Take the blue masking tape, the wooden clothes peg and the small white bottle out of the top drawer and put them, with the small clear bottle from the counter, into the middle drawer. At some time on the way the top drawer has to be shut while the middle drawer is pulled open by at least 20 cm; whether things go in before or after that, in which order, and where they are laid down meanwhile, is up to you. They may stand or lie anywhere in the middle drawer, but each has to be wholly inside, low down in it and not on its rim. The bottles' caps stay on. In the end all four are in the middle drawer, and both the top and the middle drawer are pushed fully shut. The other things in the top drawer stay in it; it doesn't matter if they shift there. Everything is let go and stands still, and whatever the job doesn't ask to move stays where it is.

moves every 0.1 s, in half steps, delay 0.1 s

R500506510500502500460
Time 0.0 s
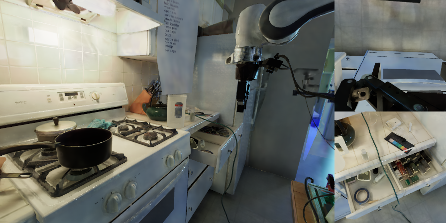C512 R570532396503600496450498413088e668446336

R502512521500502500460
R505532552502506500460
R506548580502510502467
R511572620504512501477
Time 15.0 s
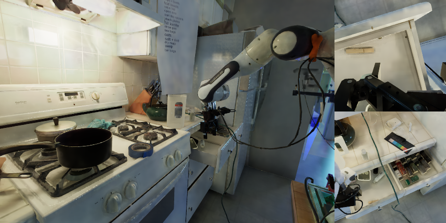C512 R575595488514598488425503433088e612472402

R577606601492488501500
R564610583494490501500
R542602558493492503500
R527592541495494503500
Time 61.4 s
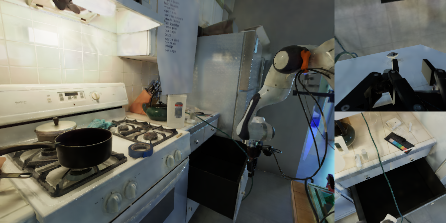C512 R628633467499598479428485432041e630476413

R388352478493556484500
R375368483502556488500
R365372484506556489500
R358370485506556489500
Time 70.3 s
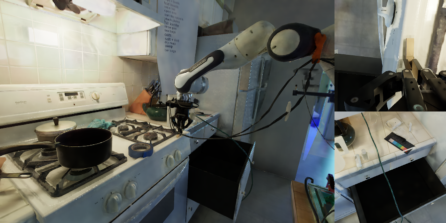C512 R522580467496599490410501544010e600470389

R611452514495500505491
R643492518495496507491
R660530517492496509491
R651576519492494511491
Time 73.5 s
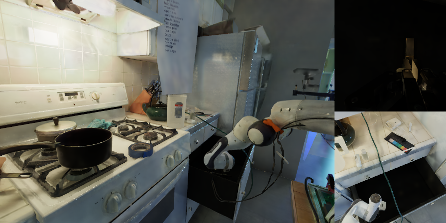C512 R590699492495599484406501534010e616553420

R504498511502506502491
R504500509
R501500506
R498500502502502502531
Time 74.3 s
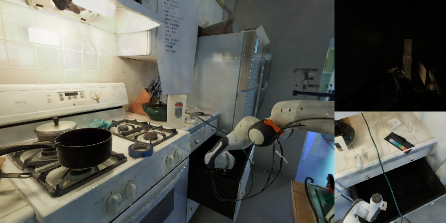C512 R591699494494599485407500536039e617553420

hold
hold
hold
hold
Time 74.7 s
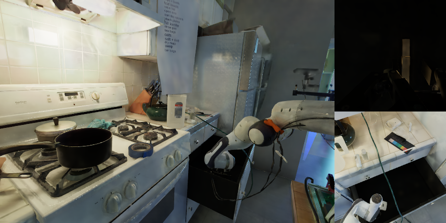C512 R591699494493599486407499537041e617553420

hold
hold
R500496498
R498496498
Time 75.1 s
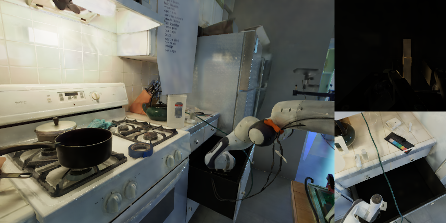C512 R591699494493599486407499537041e617553420

R498494500
R498494500
R498494500
R498494500
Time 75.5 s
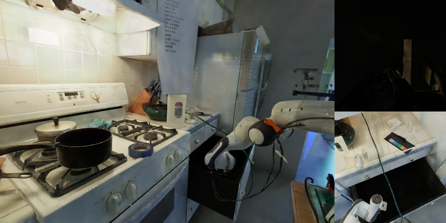C512 R591699494493599486407499536041e617553420

R500496498
hold
hold
hold
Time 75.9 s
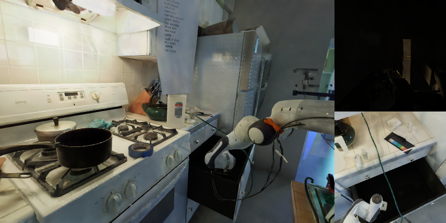C512 R591699494493599486407499536041e617552420

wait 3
R499488504
R499474506
R501436514500496500500
R504402523500494500500
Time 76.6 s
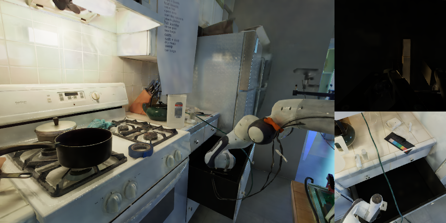C512 R591696495493599486407498536041e616548422

R503358537502484502508
R502328545503478505508
R498306542505468505506
R496298532507462505500
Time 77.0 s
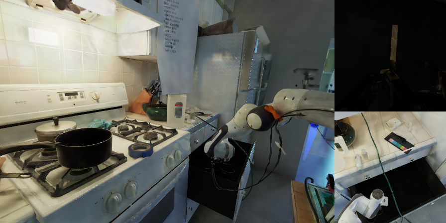C512 R589679502491599489404495528049e615535424

R489296516509458504500
R481298503512454500500
R474300495516452499500
R472302495518450499500
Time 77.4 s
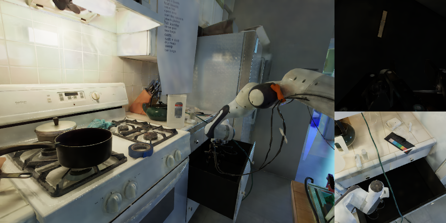C512 R584646509489599495401489505049e614509423

R473304501520450500500
R476304508522450500500
R477304514522450502500
R476306518524450502500e538382446
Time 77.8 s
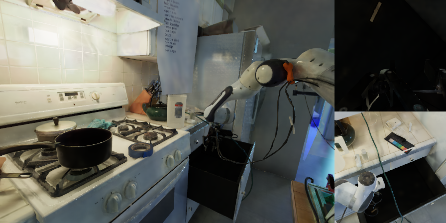C512 R577618511487599502403487479049e615488416

R476306522524450502500
R473308524524450500500
R470314529522450500500
R465318534522450500500
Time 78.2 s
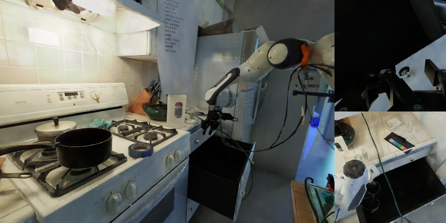C512 R570593514482598511411489456049e618475409

R460342542522450502500
R454364553520452502500
R450408564518456499500
R446444574518460499500
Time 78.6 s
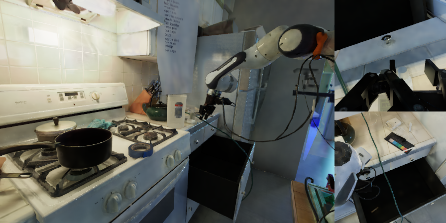C512 R561566517475595517427493432049e622468404

R448492574514470499500
R452528577513476498500
R469544570507486495500
R482546564505494495500
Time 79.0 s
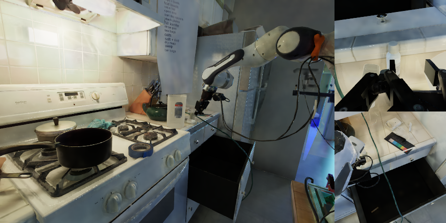C512 R552565521471594518438496422049e620471406

R496530556505498497500
R501514549
R504502543
R507496540
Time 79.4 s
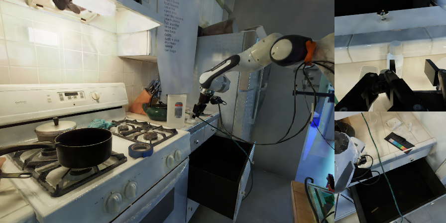C512 R551569523471594518439496421049e619475409

R507498538
R507500538
R506500534
R501496527
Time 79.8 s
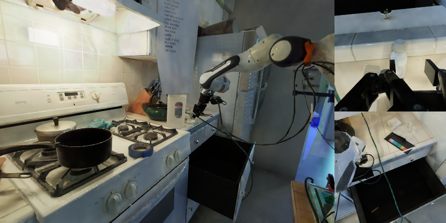C512 R552570526472594519439498421049e619476410

R497490518
R494488509
R496488501
R498492498
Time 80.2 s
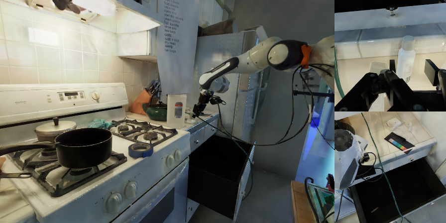C512 R552569529472594520439499421049e619478412

R501498496
R503502494
R503502494
R503502494
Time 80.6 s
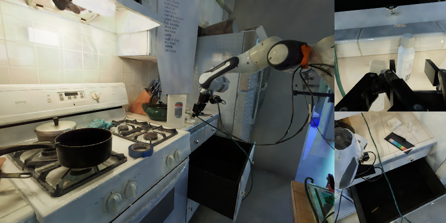C512 R552569529472594520439498421049e619478412

R503502494
R503502494
R503502494
R501500496
hold
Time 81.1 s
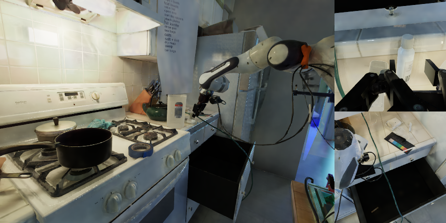C512 R552569529472594519438498421049e619478412

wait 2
R500496498
hold
R500504500
R498512500
R495528503
R492542509
R487548514
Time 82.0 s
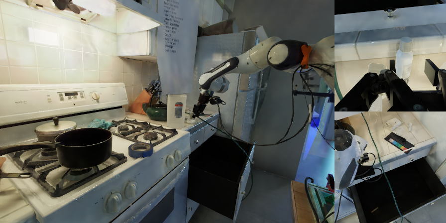C512 R552571527473594518439498421049e618479412

R484554520
R484550521
R484542523
R485530526
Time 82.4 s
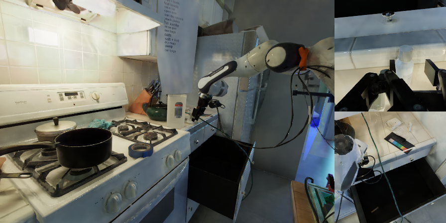C512 R551578527473595518439497421049e618481413

R485520528
R487514526
R487510526
R487508524
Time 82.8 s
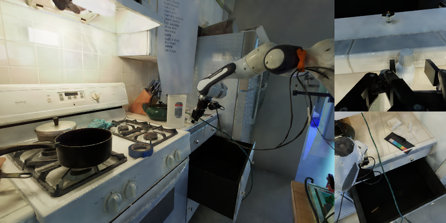C512 R551580527473595518439498421049e617482414

R487508524
R489508525
R490508523
R490510521
R493508515
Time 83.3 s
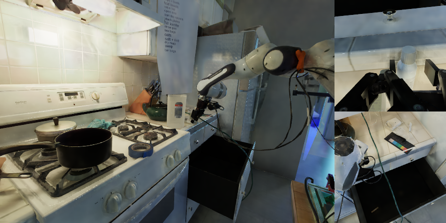C512 R550580529473594519438498421049e617483414

R494504509502500500460
R497500504502500500460
R500496500500500500460
R503496496500500500465
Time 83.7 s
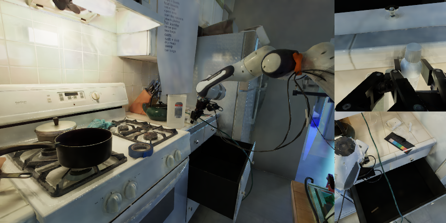C512 R549581531472594520438499421031e616485415

R503496496500500500470
R503498496500500500471
R503498496500500500471
R503498496
R503498496
R503498496
R503498496
R503498494
R503498494
R503498494
R503498494
R503498494
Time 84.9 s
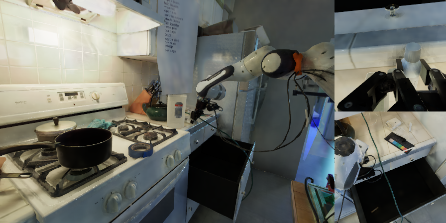C512 R549581531472594520438499421030e616485415

R503498496
hold
hold
hold
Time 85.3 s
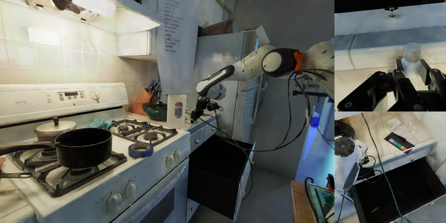C512 R549581530472594520438499421030e616484415

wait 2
R504488499
R507476495
R523458474500496500490
R537444452500494500490
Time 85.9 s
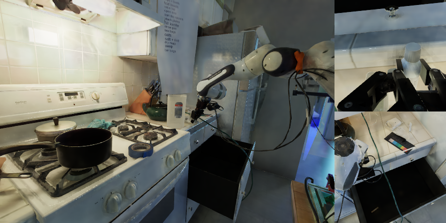C512 R550579530472594521438499421030e618481413

R559452409500486502490
R576462372499480504490
R586486349499476506490
R594504340499474506490
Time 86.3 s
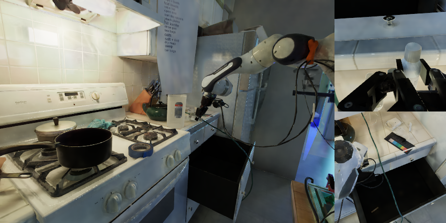C512 R558573519470594519443499418030e623470407

R591532358499476504490
R585552381501476504490
R570594419501476504490
R556628449501476504490
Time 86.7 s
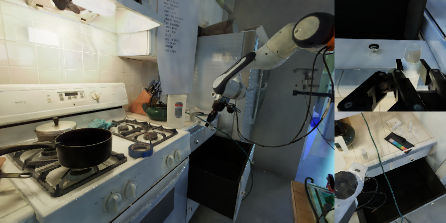C512 R571581500467593515453497412030e630461400

R537660476502476502490
R518680499502478502490
R499694518502480502490
R488702532500482502490
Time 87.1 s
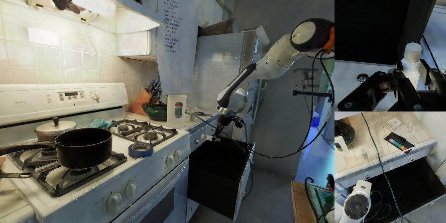C512 R579604493468594510463498407030e632468407

R482704545499482504490
R478704555501482504490
R479706561502482502490
R481710562502484502490
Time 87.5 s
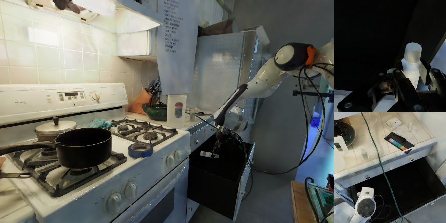C512 R579632493469595506471496404030e631486420

R483712560504484503490
R489714559506484501490
R492706555506486501490
R493698552506488501490
